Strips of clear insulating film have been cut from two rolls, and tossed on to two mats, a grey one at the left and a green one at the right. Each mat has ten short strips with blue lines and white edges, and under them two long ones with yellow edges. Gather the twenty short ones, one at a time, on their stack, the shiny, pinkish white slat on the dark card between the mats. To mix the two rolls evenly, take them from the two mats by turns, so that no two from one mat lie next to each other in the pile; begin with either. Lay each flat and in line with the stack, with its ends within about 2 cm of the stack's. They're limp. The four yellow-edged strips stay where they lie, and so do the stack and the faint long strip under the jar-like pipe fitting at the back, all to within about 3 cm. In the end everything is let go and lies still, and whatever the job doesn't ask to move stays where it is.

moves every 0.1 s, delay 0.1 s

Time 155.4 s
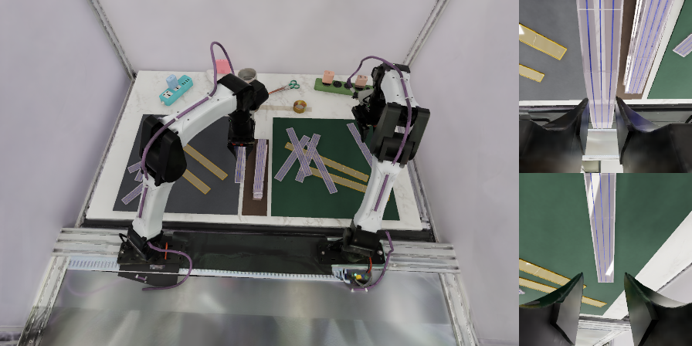C561 R597706398500600499596500526044 L486694371499600499600501493027

R502503501
R502502500 L500500501500500500504
hold
L499500501500500500490
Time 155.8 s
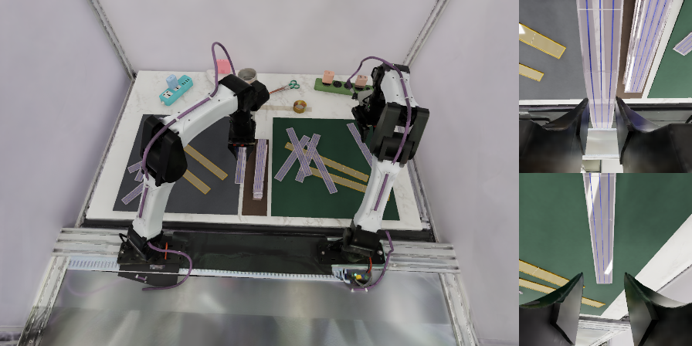C561 R598707398500600498596501527044 L486694370499600498600501493027

hold
L499500501500500500504
hold
L500500500500500500490
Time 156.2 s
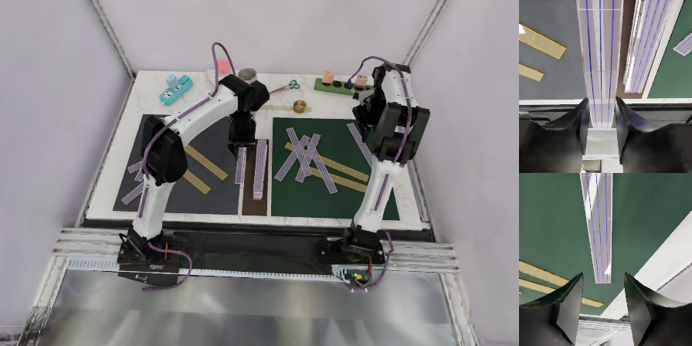C561 R598707398500600498596501527044 L486694370499600498600501493027

R499504500 L504500500
R498508500 L509500500
R498516500 L520501499500500500504
R497524499 L530503497
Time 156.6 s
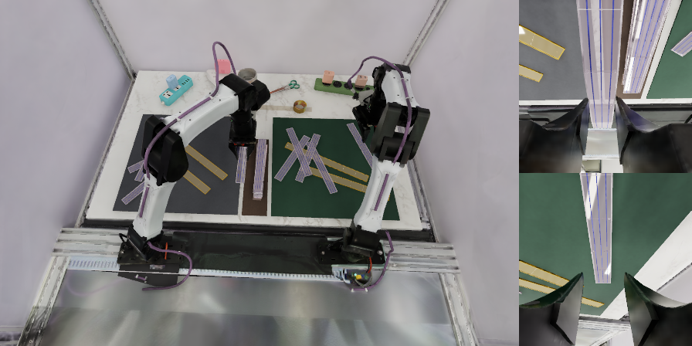C561 R598707398500600498596501527044 L488694371499600499600501493027

R497529498500499500500 L535508495500500500490
R497529500 L534512493
R497524502 L522517494
R498520504 L514520497499498501504
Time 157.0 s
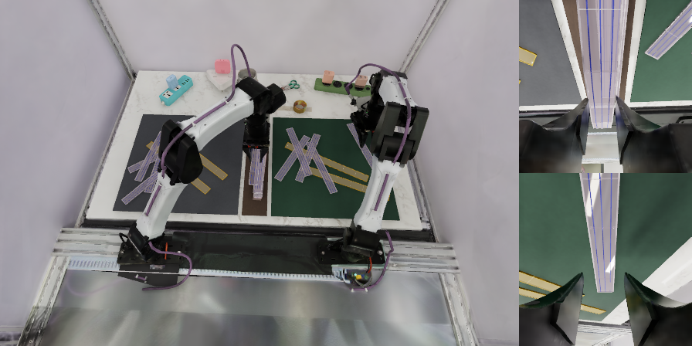C561 R598714397499600497596502527044 L499697369500600499600500490027

R498516503 L506523499
R498514502 L503527502500498500490
R498513501 L501531501
R497513500 L502528502
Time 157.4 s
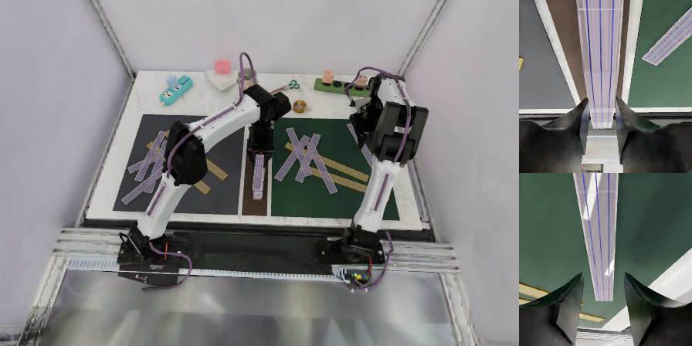C561 R598716398500600499596501527044 L499704368497600497600503491027

R497513499 L504522504502498498504
R497513498 L505517505502498497500
R497512498 L504511504502499498490
R497511499 L502508503
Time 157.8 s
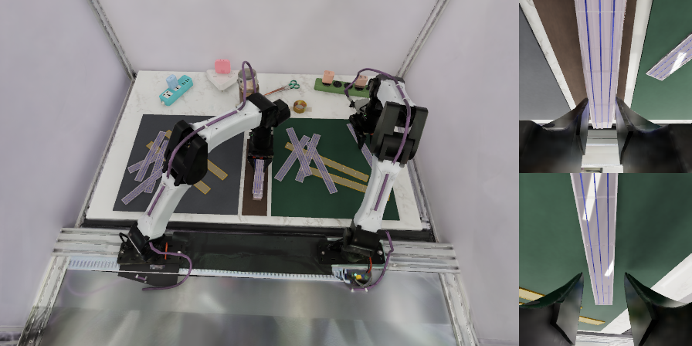C561 R598717398500600499596501527044 L500709368497600497600502491027

R497510499 L501506502501499499504
R498509498 L500506501
R498509498 L499506500500499499490
R497508498 L499506499
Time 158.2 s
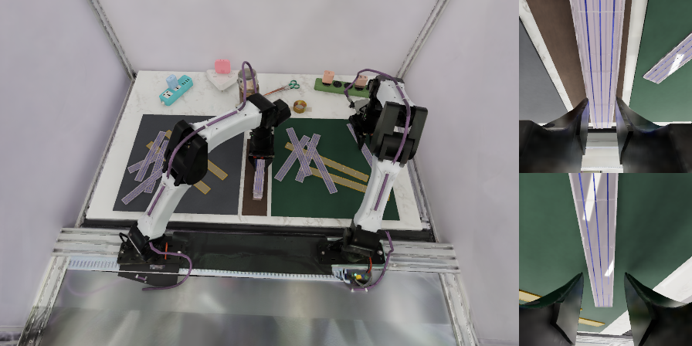C561 R598718398500600499596501527044 L501710369498600498600502491027

R498507499 L499504499
R499503500 L501499501501499499504
L501496502
L501496502501499499490
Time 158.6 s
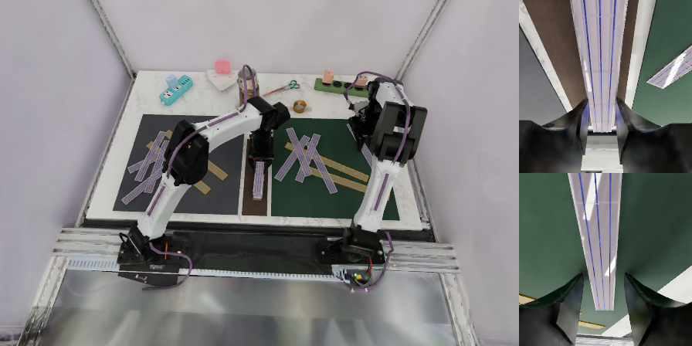C561 R598719397500600498596501527044 L500712368497600497600503491027

L501496502
L501496502
L501496502501500499504
L501496502
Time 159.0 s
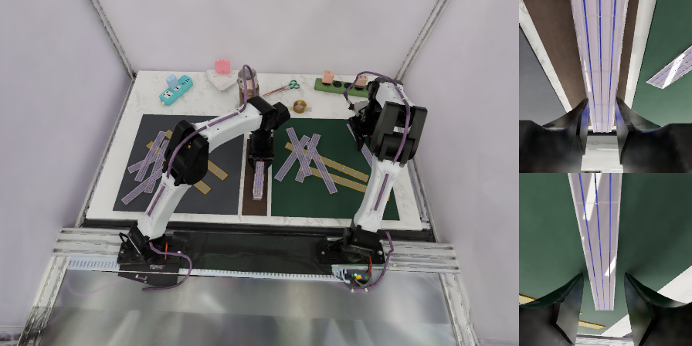C561 R598719397500600498596501527044 L500712368497600497600503492027

L501496502501500499490
L501496502
L501497502
L501497502501500499504
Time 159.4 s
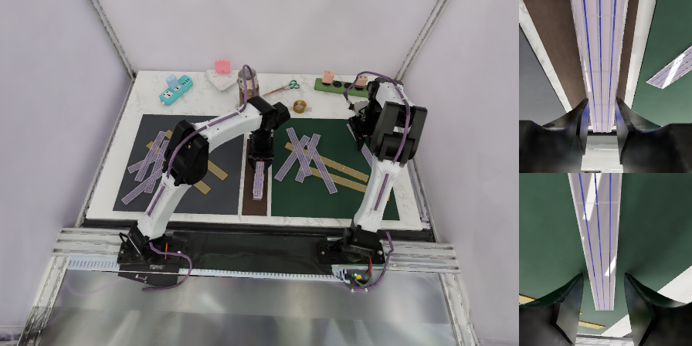C561 R598719397500600498596501527044 L500712368497600497600503492027

L501497501
L501497501501500499490
L500497500
L499498499500500500504
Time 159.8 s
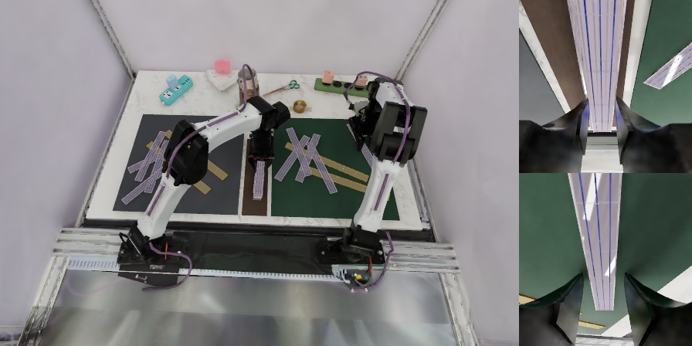C561 R598719397500600498596501527044 L501711369499600499600501492027

L498499499
L498501498499500501490
L498501498
L498501499
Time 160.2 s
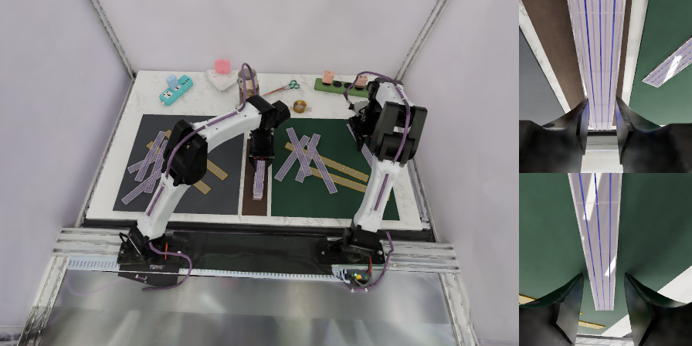C561 R598719397500600498596501527044 L501711369499600499600501492027

L498502499499500501504
R500501500500500500476 L499501499500500501514
R500501500500500500476 L499501499500500501514
R498501500500500501481 L499502499499500501512
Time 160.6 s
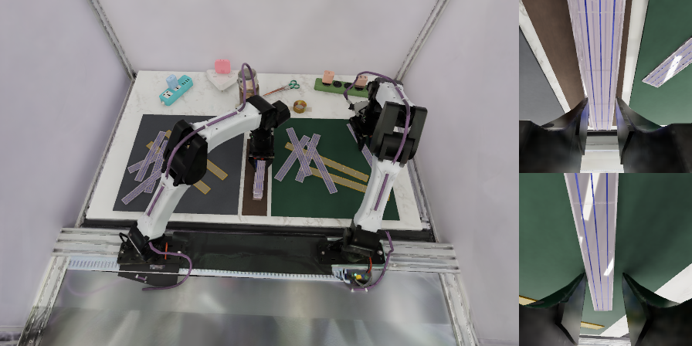C561 R598719398501600499596499527027 L501711369499600499600501492039

R497501499500500502493
R497501499500500502493
R497501499500500501493
R497501499
R497501499 L499496500
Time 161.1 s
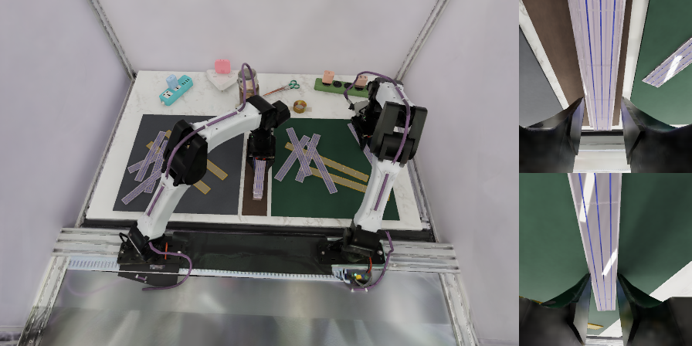C561 R598719398501600499596499527027 L501711369499600499600501492040

R497501499 L500491500
R497496499 L499481500
R497491499 L498474500
R497476499 L485479498500503500500
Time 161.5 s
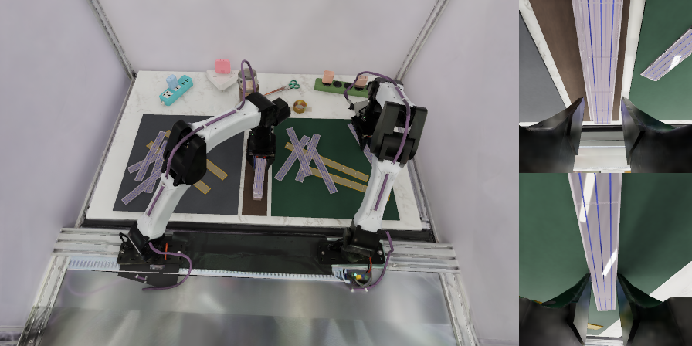C561 R598719398501600499596499527027 L501706369499600499600500492040

R497461499 L474485496499505501500
R496442500 L452493494499509501500
R496426500 L440494495500513500500
R485426494500502501490 L427496495502517498500
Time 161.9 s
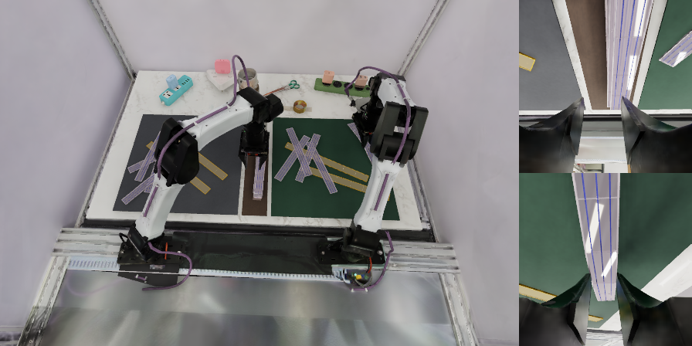C561 R599711400501600500596499527027 L488703366496600495599504489040

R474431485499503501490 L424497499503521496500
R454447474497506502504 L421501500504523496500
R440456468498508501500 L420503501504525496500
R427462465501511501500 L419505500503526497500
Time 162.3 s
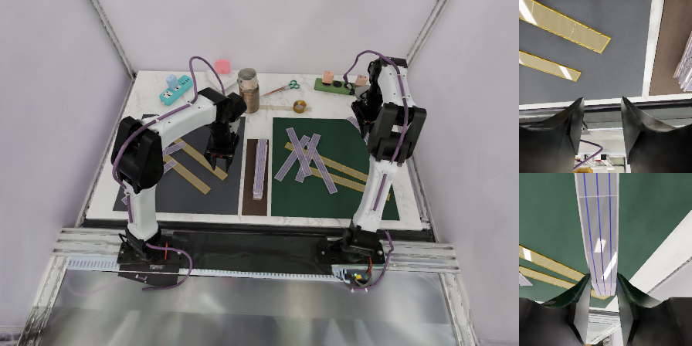C561 R589700397500600497596500527027 L462700364497600495597501476040

R419469463502513500490 L418506499503527498500
R416475465503516500490 L418506499503528498500
R416480470505518500504 L416507497503529499500
R417484472505519500500 L416508497502529499500
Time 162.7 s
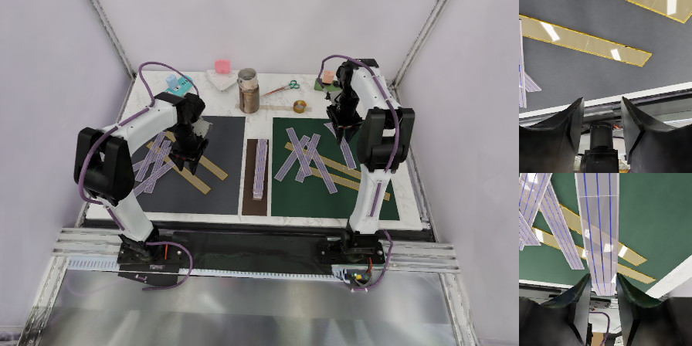C561 R563695385501600494598500522027 L435700362499600496592499460040

R418485473506520501500 L416511497502530499500
R418485473506520501490 L426514498501528500500
R417485473506521501490 L435517498501527500500
R424486475505520501504 L454516500501524500500
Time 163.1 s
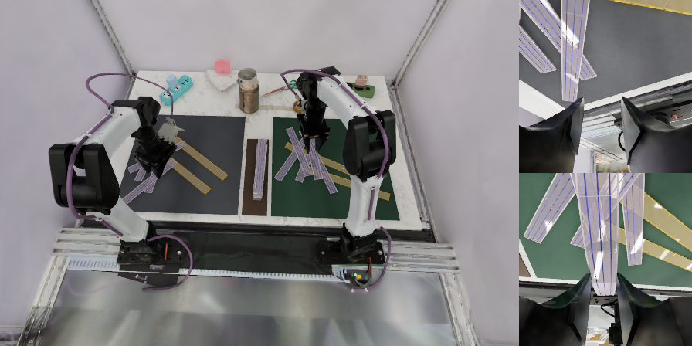C561 R537696376502600495599498512027 L410701359500600497584499446040

R431487477505519501500 L467515502501520500500
R448487484504518502500 L482511504501515500500
R460488492504516502490 L492508504501511500500
R475489500504513502490 L498508503500508500500
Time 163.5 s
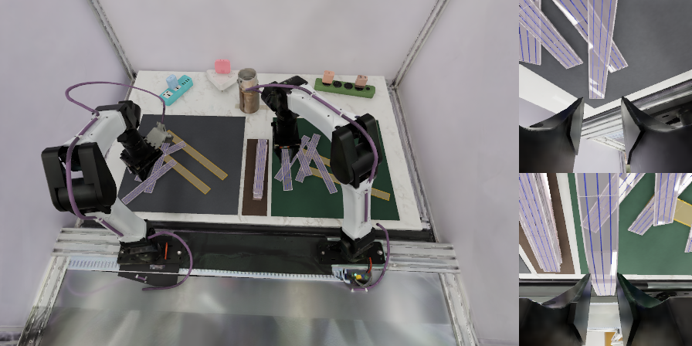C561 R518695368502600496600498501027 L402703360500600498576499435040

R485490504504509501504 L499508501500506500500
R493491506503507501500 L500508501500504500500
R495490506503504501500 L500508500500503500500
R495490506503503501490 L500506500
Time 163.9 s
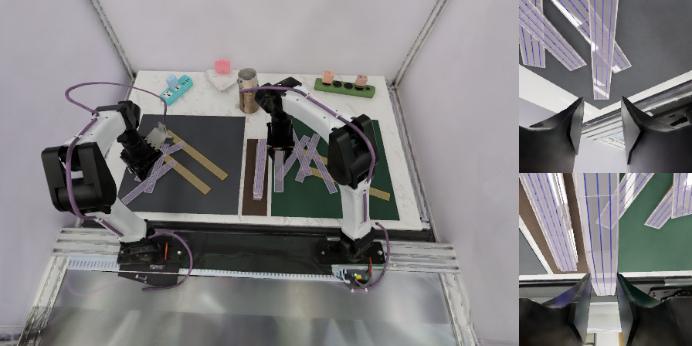C561 R516696367502600496600498495027 L402704360500600498574499433040

R495490506503503501490 L500504501
R497491505503502501504 L500502501
R499494502 L501502500
R501497499 L501502499
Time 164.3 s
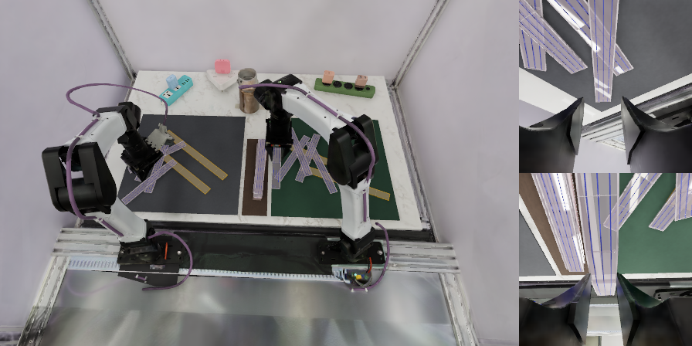C561 R514694370499600499600501492027 L401704360500600499573500432040

R502498499500500499490 L501502498
R502498499
R503498499500500499504
R503499499
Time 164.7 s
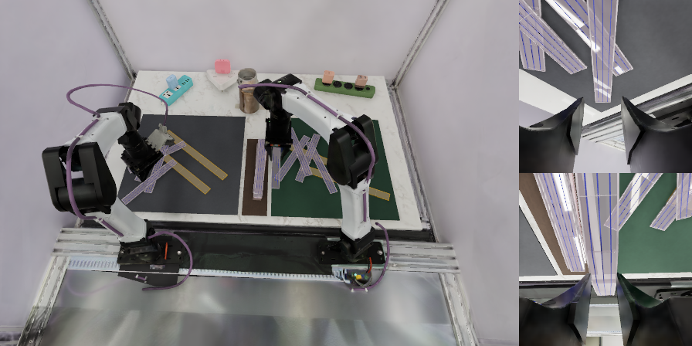C561 R514693369499600499600501492027 L401705360500600499573499432040

R502499499
R502499500500500499490
hold
R501500500500500500504
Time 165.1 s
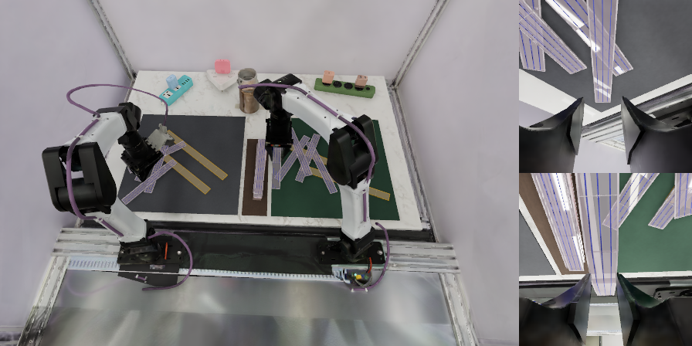C561 R514693369500600499600500492027 L401705360500600499573499432040

hold
hold
R496500501 L500505500
R492500502 L500509500
R480501506 L500517500
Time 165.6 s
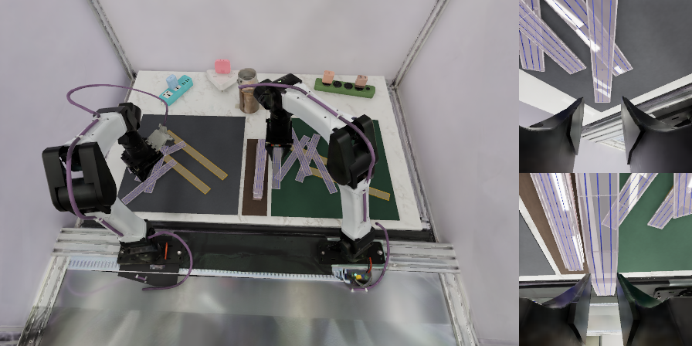C561 R514693369500600499600500492027 L402706360500600498573499432040

R470505508 L500523502
R465513508499501499490 L500525504
R466518505498502498490 L500524506
R477522502498503498504 L500518507
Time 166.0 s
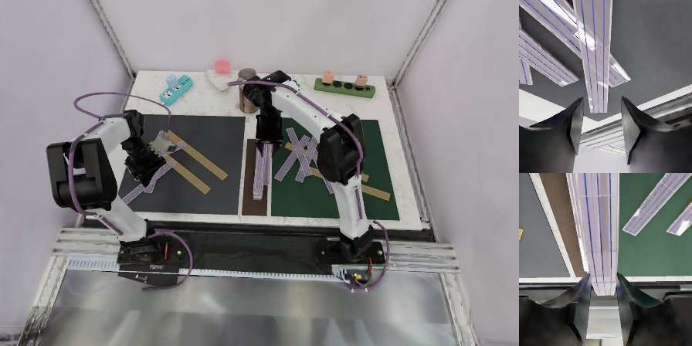C561 R504694373499600501600501493027 L402713358500600495573497432040

R486524502498503498500 L499514508503500500500
R494527501 L499509507503500500500
R497531503 L499507506
R498535502 L500506504
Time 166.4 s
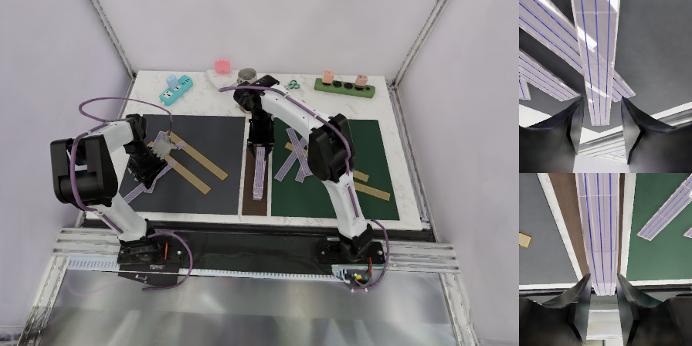C561 R501699373501600499600499491027 L402717359500600497573498432040

R498536501 L500505504
R498532502 L500505503
R498528503 L500504503
R498522503501500501490 L501504502
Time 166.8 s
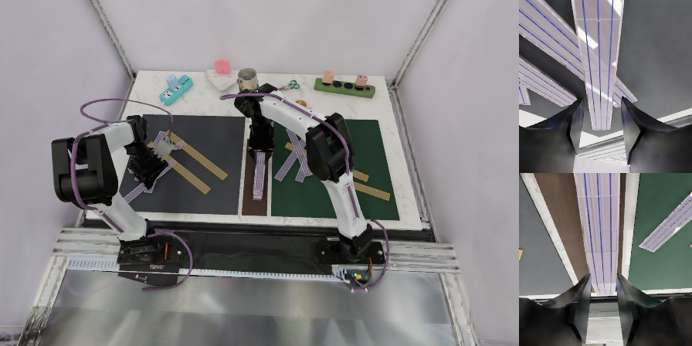C561 R501705372501600498600499491027 L402718359500600497573498432040

R498518503500500500504 L501503502
R499515502 L501502502
R499512501 L500502502
R500512501 L500502502
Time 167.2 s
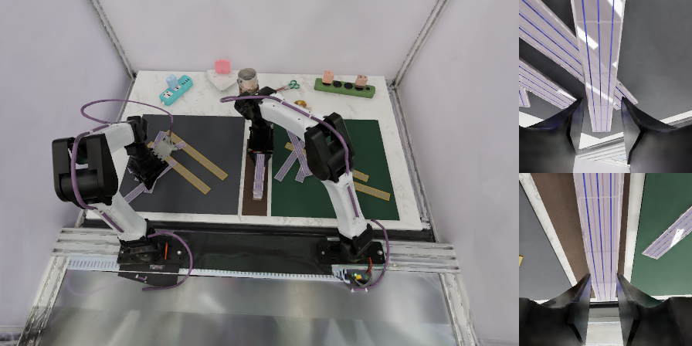C561 R501707373501600499600499491027 L402719359500600497573498432040

R499511501500500500490 L500501502
R500510500 L500501502
R501508499499500499504 L500501502
R501505499 L500501502
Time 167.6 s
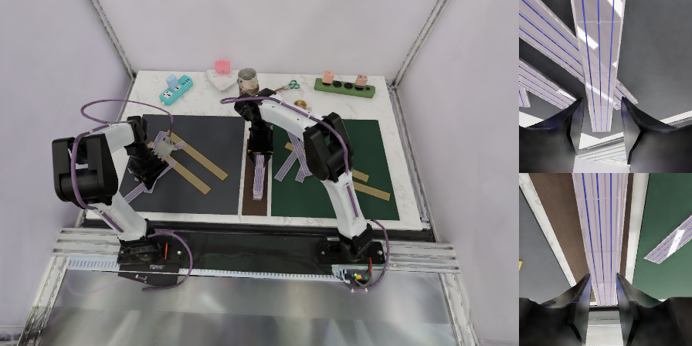C561 R500710373501600499600499491027 L402719359500600497573498432040

L500501502
L501501502
R501498500 L501501502
R501498500 L501501502
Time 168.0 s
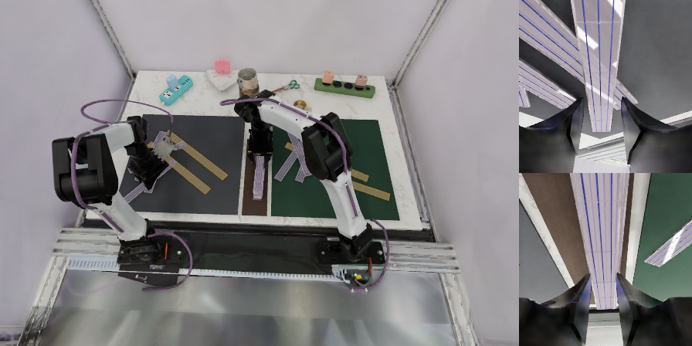C561 R501711373501600498600499491027 L402719359500600497573498432040

R501498500
R500498500
R500498500
R500498500
R500498501
R499498501
R500498501
R499498501
R499498501
R500498501
R500498501
R499498501
R499498501
R500498501501500501490
R500499500501500501504
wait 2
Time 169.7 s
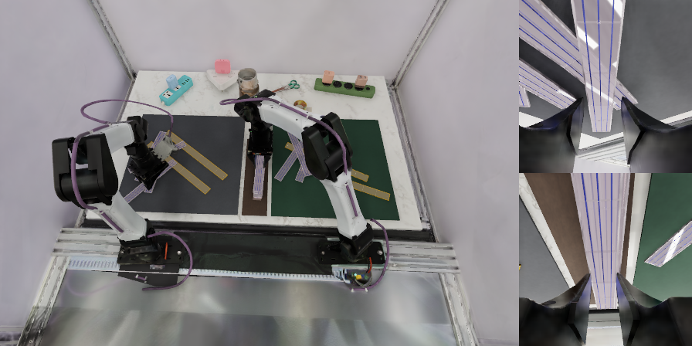C561 R500710373501600499600499491027 L402719359500600497573498432040

R501499499500500500518 L500501502501500500480
R501499499500500500518 L500501502501500500480
R501499498500500500515 L501501501500500499485
L500501502501500500494
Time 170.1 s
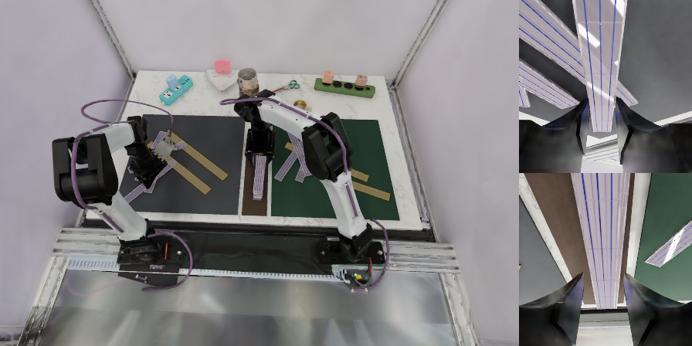C561 R500710373501600499600499491044 L402719359500600497573498432027

L500501502501500500493
L500501502501500500493
R499497501
R499492501 L500501502501500500504
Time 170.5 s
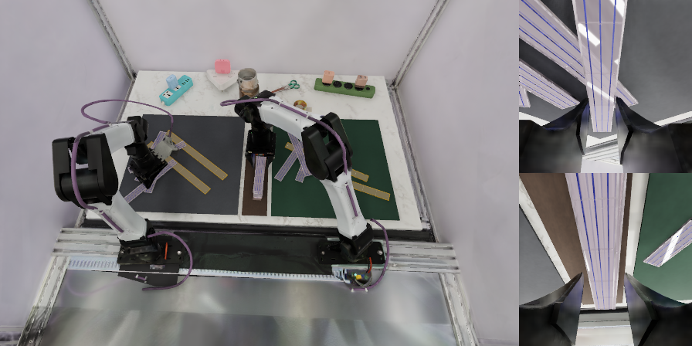C561 R501711373502600498600498491044 L402719359500600497573498432027

R499488501 L500501502501500500490
R501477501 L500496501
R501465503 L500491502501500500504
R510463509500497501500 L500476501
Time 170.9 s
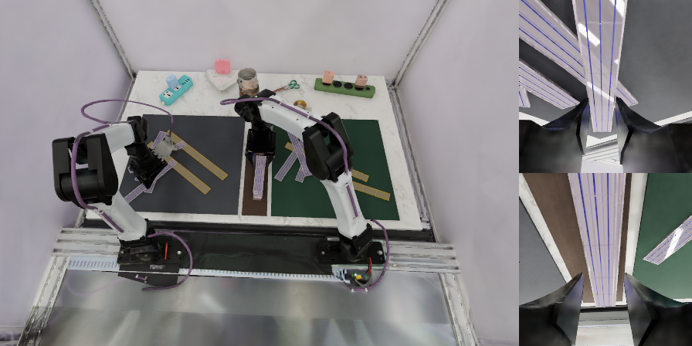C561 R501708373501600499600499491044 L402719359500600497573498432027

R520466513500495500500 L500461502
R540479520499490499500 L501442503501499500490
R556489529498488498500 L502426502
R568494539498483499500 L513424498501497500504
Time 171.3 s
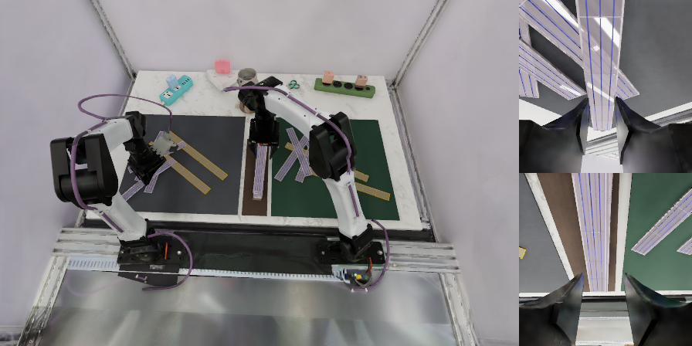C561 R508700379500600500600500496044 L401710363499600499573500432027

R574495544499480499500 L525429492499494499500
R570497543499478500500 L545447488496489499500
R564502541499477500500 L559460488495485499490
R551509531497479499500 L573472491496479499490
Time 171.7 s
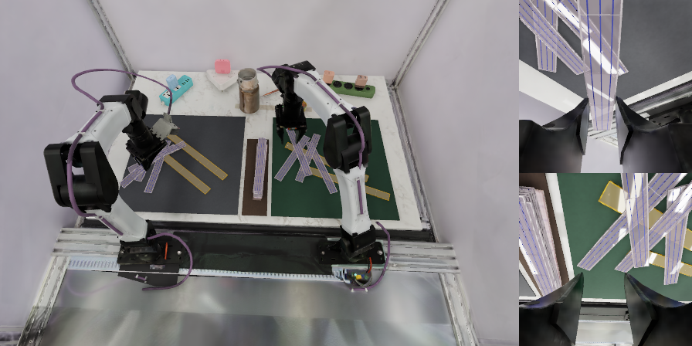C561 R531696393499600504600501508044 L412696365499600501575501434027

R540516523495481498500 L580480495497474499504
R524517512494486498500 L584486499497470499500
R513514506495489499500 L585488501498468500500
R505510503496493499500 L585487502498467500500
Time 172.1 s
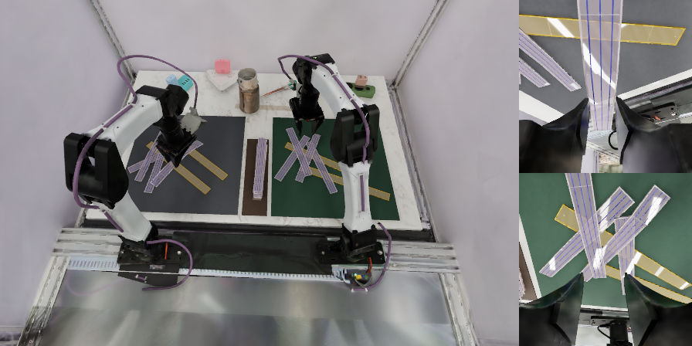C561 R541698398500600502598500520044 L438695367499600499584500446027

R502509502496495499500 L585485503499467500500
R500509501496497500500 L583485503499467500500
R500510501496498500500 L582486503499468500500
R500512500496499499500 L571488501498471500500
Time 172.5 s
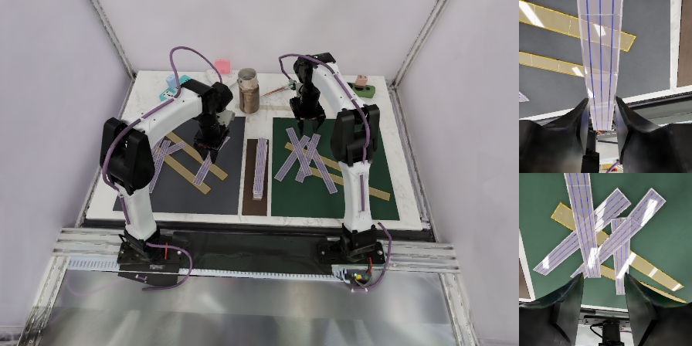C561 R541697399500600503597500523044 L467695371500600500595501468027

R500512500496499499500 L561489499498473501500
R500511500496499500500 L541488496498478501500
R500507500 L526486495498482501500
L509484494498488501490
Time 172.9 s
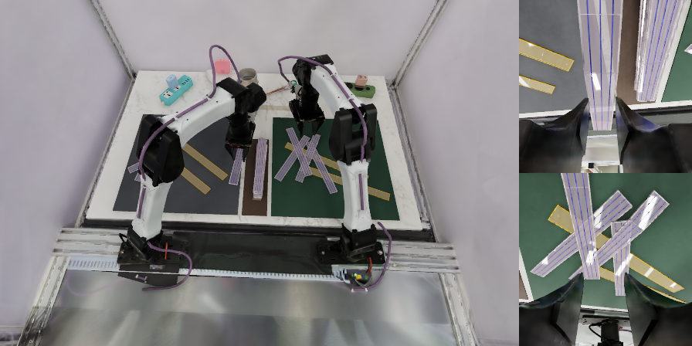C561 R542701399501600499597500524044 L486697372500600500599500485027

R498498500 L501482494498492501490
R498497500 L497483494499495501504
R499498500 L496483494499496501500
R499498500 L496484494499497501500
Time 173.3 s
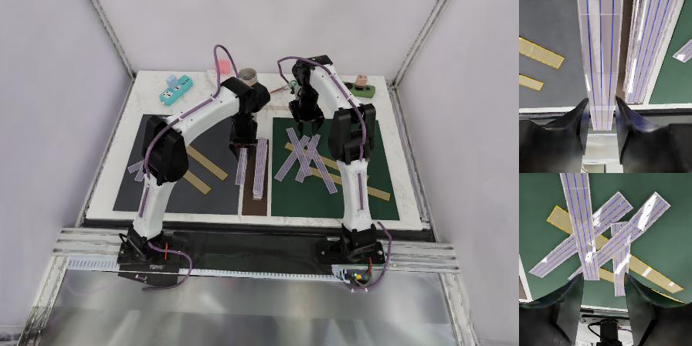C561 R542701399501600499597500524044 L487697372500600500600500491027

R499498500 L496484495499498501490
R499498500 L496486495
R499498500 L496490496499499501504
L496495496
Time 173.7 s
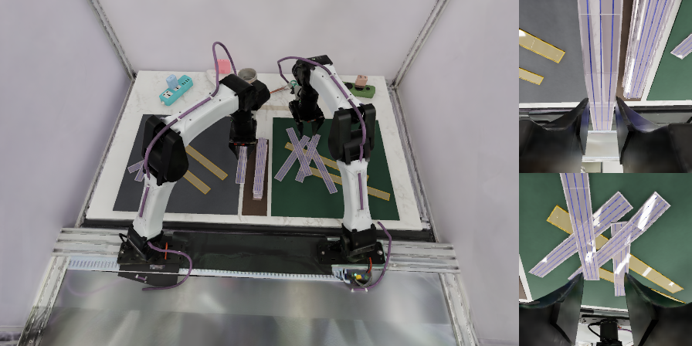C561 R542701399501600499597500524044 L486694371499600499600501493027

L498496498
L500496500501500499490
L501497501
L501497502502500499504
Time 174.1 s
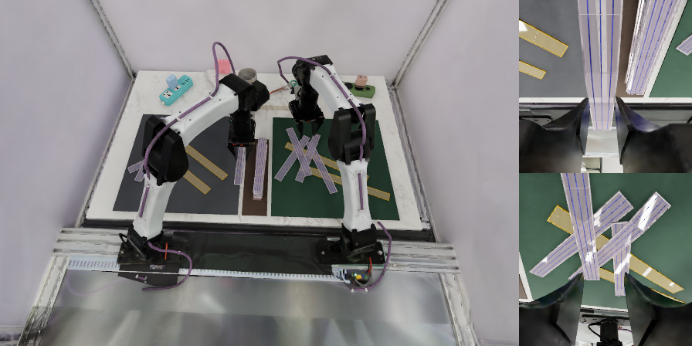C561 R541701399500600499597500524044 L485694370497600497600502493027

L501497501
L501498501
L501498502501500499490
L501498502
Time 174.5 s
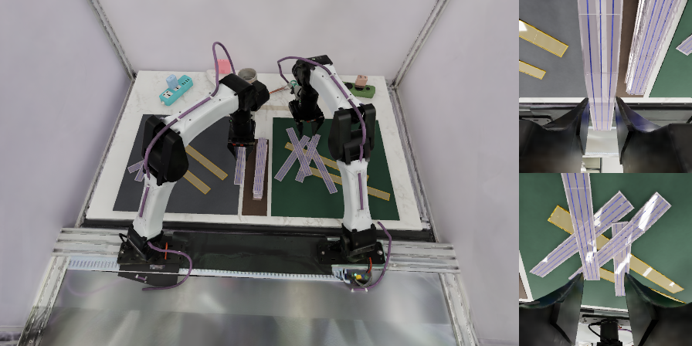C561 R541701399500600499597500524044 L485694370497600497600502493027

L501498502501500499504
L501498501
L501498501
L501498501501500499490
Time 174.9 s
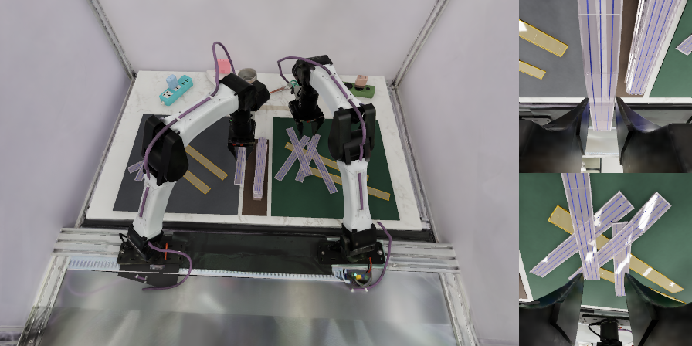C561 R541701399500600499597500524044 L485693370498600498600502493027

hold
L500500500500501500504
hold
hold
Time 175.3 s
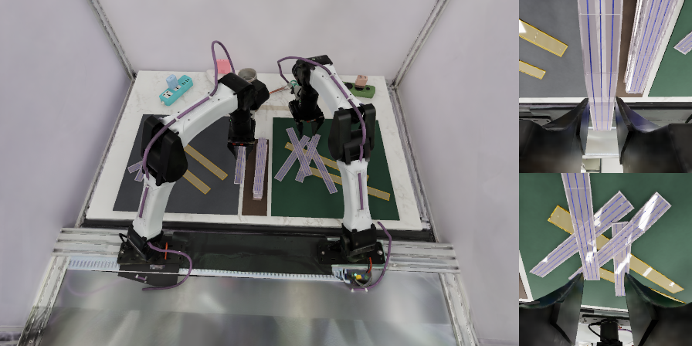C561 R541701399500600499597500524044 L486693370498600498600502493027

L504501500500500500490
L508501500
L520502501500500500504
L531504501
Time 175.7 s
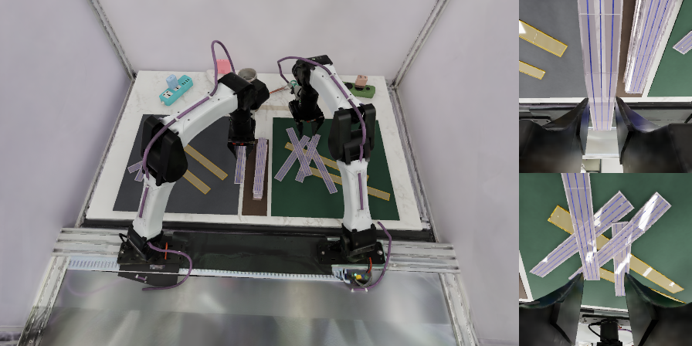C561 R541701399500600499597500524044 L487691371500600501600500493027

L537514500
L534528495495500504490
L520537493493499507490
L510538494493498507504
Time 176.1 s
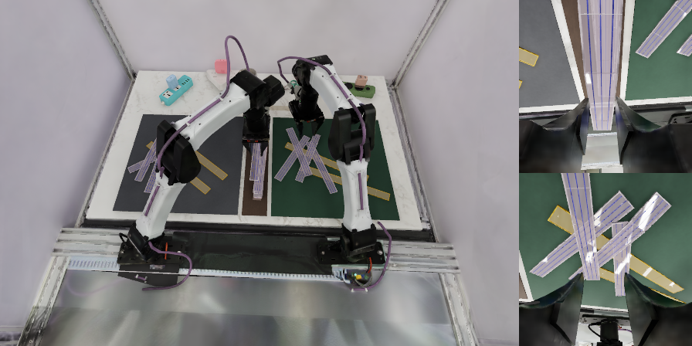C561 R541701399500600499597500524044 L500693372504600504600497491027

L502537496494498506500
L500537498496498504500
L498541498496498504490
L498542498496498504490
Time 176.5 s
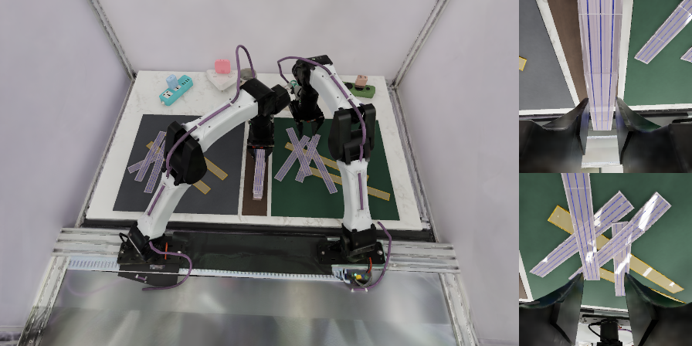C561 R541701399500600499597500524044 L500700370499600500600501491027

L501532501498499502504
L502525502
L500521500
L498520498498499502490
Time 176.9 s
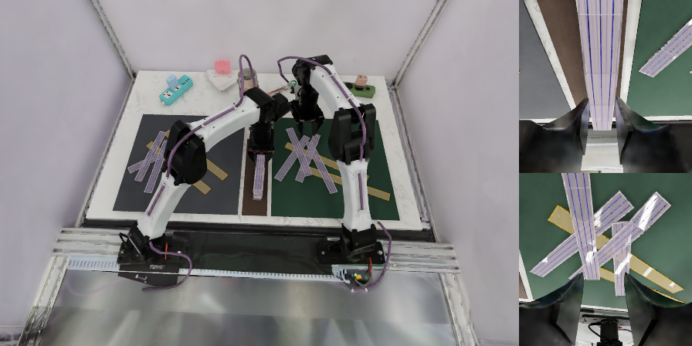C561 R541701399500600499597500524044 L501705371500600500600500492027

L497517498498499502490
L498513498498499502504
L498511498
L497510498
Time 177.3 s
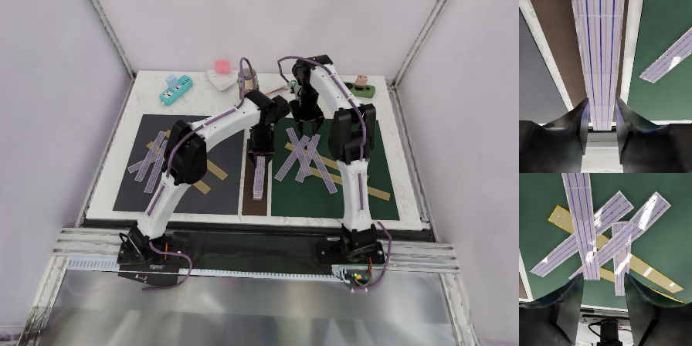C561 R541701399500600499597500524044 L501707371500600500600500492027

L497510497498499502490
L497509497498499502490
L497508497498499502504
L498505499
